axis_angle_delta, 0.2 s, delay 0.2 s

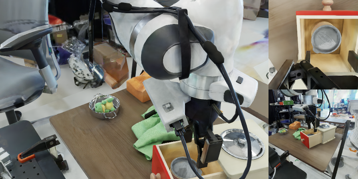R 575 -141 111, 2 0 -100, 32 95 0, 71. Camera 235 -422 546, 46 70 -54, 84 -55 0

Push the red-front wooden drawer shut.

position: -1.2 0.3 1.5; rotation: -0.06 1.00 0.02 1.1; gripper: 7.2
